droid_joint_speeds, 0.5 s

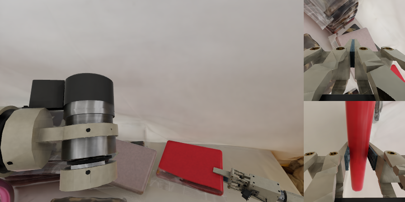R joints -142 -58 -76 78 83 72 96, 688 -254 64, 46 88 -15, 6 14 99, 26. L joints -70 108 18 -62 96 -89 50, 662 160 227, 56 30 -78, 71 -65 26, 0. Base. Camera 408 1 627, 80 0 -60, 0 -100 0

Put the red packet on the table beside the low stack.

[-0.04, -0.03, 0.00, -0.06, 0.01, 0.00, 0.02, 1.00, 0.00, 0.00, 0.00, 0.00, 0.00, 0.00, 0.00, 1.00, 0.000, 0.000, 0.000]
